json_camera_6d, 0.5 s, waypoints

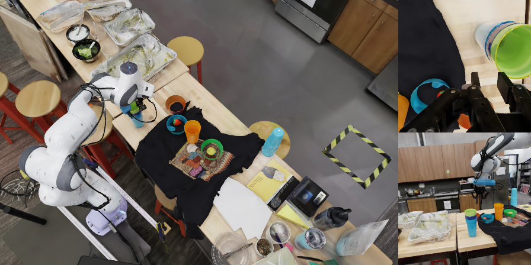R -304 -133 1413, -8 37 93, -56 -78 27, 29. Camera 1449, 1 -47 -89
{"arm": {"position": [-0.304, -0.133, 1.413], "rotation": [-0.825, 0.498, -0.267, -0.560, -0.784, 0.268], "gripper": 0.029}}

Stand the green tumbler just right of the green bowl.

{"arm": {"position": [-0.333, -0.136, 1.420], "rotation": [-0.833, 0.486, -0.265, -0.548, -0.790, 0.275], "gripper": 0.030}}
